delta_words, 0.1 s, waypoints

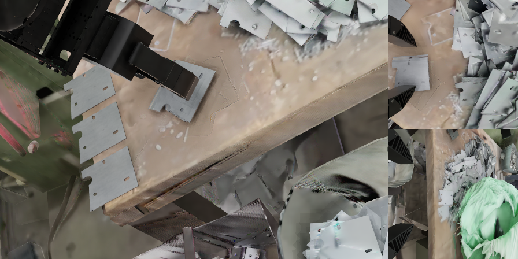R -50 585 298, -22 58 78, 96 0 27, 94. L -383 682 448, 6 99 11, 82 1 -58, 67. Camera 702, -41 80 44, 89 45 0

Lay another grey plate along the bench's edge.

L right 4 down 1 near 2 ccw 1 tipright 1 open 1
